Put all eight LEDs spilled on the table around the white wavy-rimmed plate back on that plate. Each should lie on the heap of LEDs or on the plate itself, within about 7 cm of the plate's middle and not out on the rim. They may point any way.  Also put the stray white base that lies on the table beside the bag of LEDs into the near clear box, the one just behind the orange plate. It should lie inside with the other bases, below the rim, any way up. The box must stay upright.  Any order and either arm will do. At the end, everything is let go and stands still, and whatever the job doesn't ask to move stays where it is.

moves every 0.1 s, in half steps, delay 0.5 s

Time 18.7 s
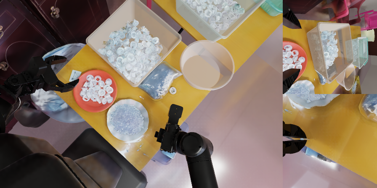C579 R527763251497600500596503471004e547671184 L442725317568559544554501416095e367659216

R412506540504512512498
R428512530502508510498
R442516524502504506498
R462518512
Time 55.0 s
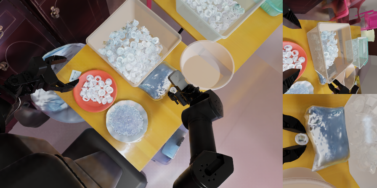C579 R541769304473591531574499568032e538660220 L442725317568559544554501416095e367659216

R492482488e544490470
R486456486
R478434494
R474408498
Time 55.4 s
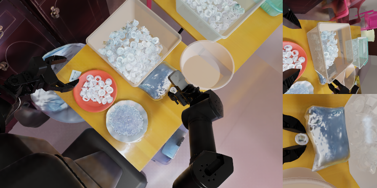C579 R541769304473591531574499568032e540659219 L442725317568559544554501416095e367659216

R472392500
R478380510510498498490
R480378516514498494490
R478378518516500492490e530476468
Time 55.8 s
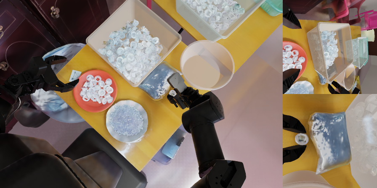C579 R540764299473592529574500567032e549656212 L442725317568559544554501416095e367659216

R474378524518500490490e520484476
R452394536520502492490
R438408546518502492490
R418446558518502492490
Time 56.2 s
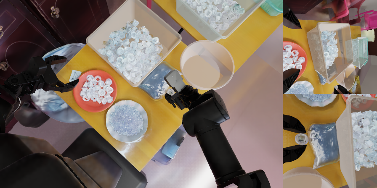C579 R535743297475591532575497567032e560649205 L442725317568559544554501416095e367659216

R406482562518502492490
R406524554514502494490
R420544556514502494490
R440564546508502496490
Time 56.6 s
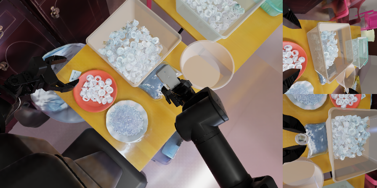C579 R528723303483589543575484564032e561647204 L442725317568559544554501416095e367659216

R454574536
R478570528
R486564522e456526512
R494554518e464522508
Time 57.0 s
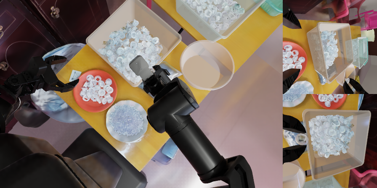C579 R510725316489584554575471559032e551654213 L442725317568559544554501416095e367659216

R492546512
R500530510
R500522506
R500508506
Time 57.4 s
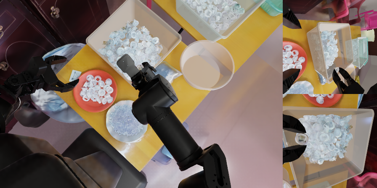C579 R504738322490583555575470559032e541659218 L442725317568559544554501416095e367659216

R498500504
R498496506
R498496504
R500496504
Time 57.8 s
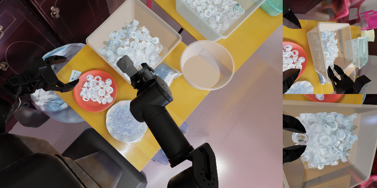C579 R503747324490583554575471559032e535662219 L442725317568559544554501416095e367659216

R500496504
R500496504
R500496502
R500496502
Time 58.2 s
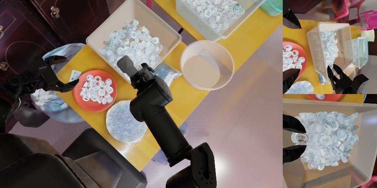C579 R503748324490583554575471559032e534663219 L442725317568559544554501416095e367659216

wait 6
R500500500502500500514
R500500500502500500509
R500490496500500500506
R498480492
R504456486
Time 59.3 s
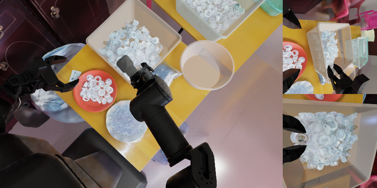C579 R503747324490583555575470559032e534663219 L442725317568559544554501416095e367659216

R508438478
R514422464
R518418452
R522430450
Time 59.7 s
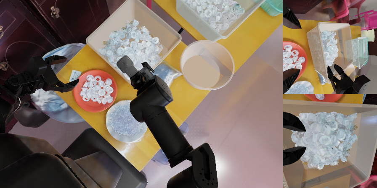C579 R503746323490583554575470559040e537662218 L442725317568559544554501416095e367659216

R518442452
R514462462
R510476476
R504490488
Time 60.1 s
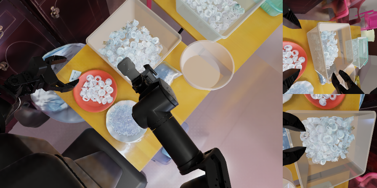C579 R505734316490584554575471559040e544660214 L442725317568559544554501416095e367659216

R500496498
R498500500
hold
hold
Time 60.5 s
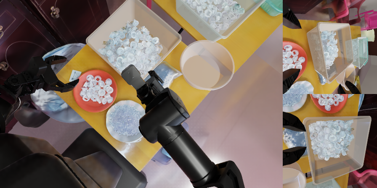C579 R509724307490583555575470559040e552658206 L442725317568559544554501416095e367659216

hold
hold
hold
hold
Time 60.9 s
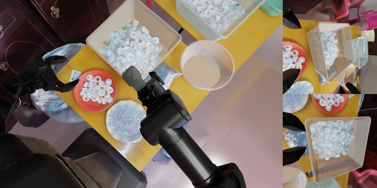C579 R510723307490583555575470559040e552658205 L442725317568559544554501416095e367659216

hold
hold
hold
hold
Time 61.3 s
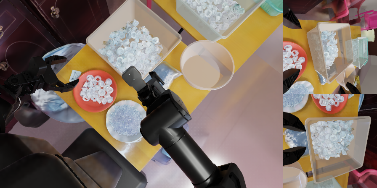C579 R510723307490583555575470559040e552658206 L442725317568559544554501416095e367659216

hold
hold
hold
hold
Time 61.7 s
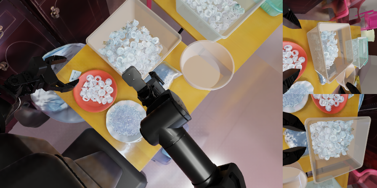C579 R510723307490583555575470559040e552658206 L442725317568559544554501416095e367659216

done
